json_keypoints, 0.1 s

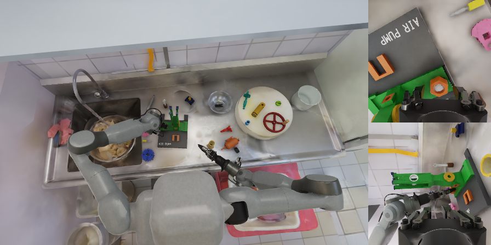R 310 -142 190, 69 70 -17, -12 -12 -99, 24. L 515 80 44, 22 -14 -97, 55 83 0, 59. Camera 75 -44 1285, 34 -2 -94, -10 -100 -2
{"right": {"points": [226.7, -226.3, 210.4, 312.4, -139.4, 211.5, 307.0, -144.7, 168.2]}, "left": {"points": [489.4, 96.6, 159.9, 537.1, 113.2, 44.1, 493.4, 46.9, 43.8]}}

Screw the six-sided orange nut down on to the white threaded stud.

{"right": {"points": [226.9, -226.3, 210.5, 312.4, -139.5, 211.2, 307.2, -144.7, 168.8]}, "left": {"points": [488.7, 97.7, 159.3, 536.3, 115.5, 43.5, 493.4, 48.5, 42.9]}}
